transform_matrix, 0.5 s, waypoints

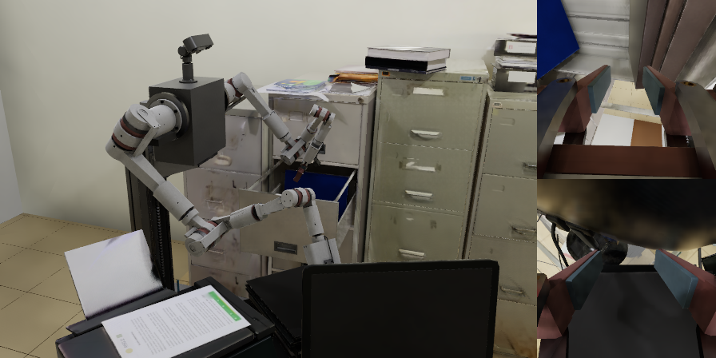R 693 -519 232, 39 -37 -84, -68 -73 1, 57. L 331 324 282, -45 16 -88, -1 -99 -17, 37. Camera 902 -1615 1007, -32 88 -34, 94 34 0
right matrix: 0.619 -0.683 0.389 0.693 -0.574 -0.731 -0.369 -0.519 0.536 0.006 -0.844 0.232; gripper: 0.057
left matrix: 0.892 -0.013 -0.452 0.331 0.065 -0.986 0.156 0.324 -0.448 -0.169 -0.878 0.282; gripper: 0.037

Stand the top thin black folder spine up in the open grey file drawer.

right matrix: 0.647 -0.677 0.351 0.702 -0.590 -0.736 -0.330 -0.517 0.482 0.006 -0.876 0.222; gripper: 0.056
left matrix: 0.892 -0.013 -0.452 0.331 0.065 -0.986 0.156 0.324 -0.447 -0.169 -0.878 0.282; gripper: 0.038
